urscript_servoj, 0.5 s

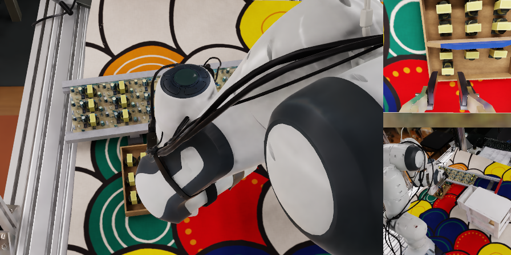R joints 8 16 15 -146 -13 161 -14, 403 195 46, -1 0 -100, 100 7 -1, 27. Camera -7 207 892, 54 -3 -84, -2 -100 2
servoj([0.1412, 0.2731, 0.2662, -2.5556, -0.2195, 2.8111, -0.2505])
rq_move(168)

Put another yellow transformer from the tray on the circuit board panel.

servoj([0.1759, 0.3372, 0.2225, -2.5382, -0.2767, 2.8595, -0.2066])
rq_move(226)
